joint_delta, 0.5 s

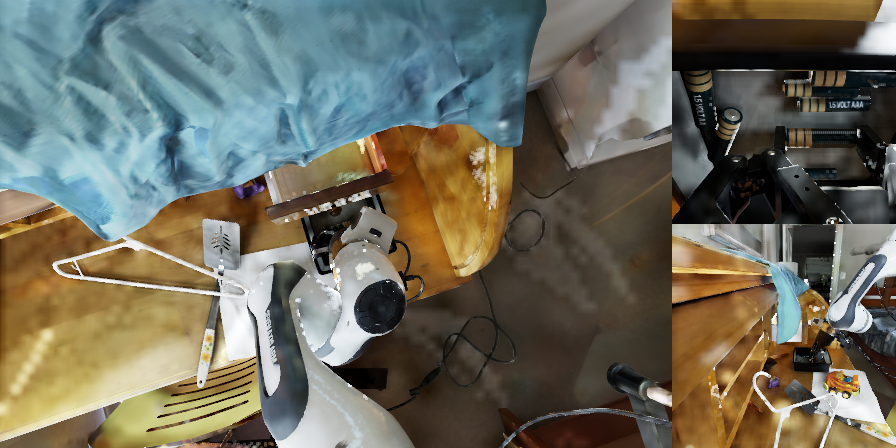R joints -38 38 24 -124 16 179 -55, 618 -134 19, 39 13 -91, -32 95 0, 49. Camera 544 -123 773, 10 0 -99, 0 -100 0

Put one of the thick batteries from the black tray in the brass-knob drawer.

R397345588410532429489460
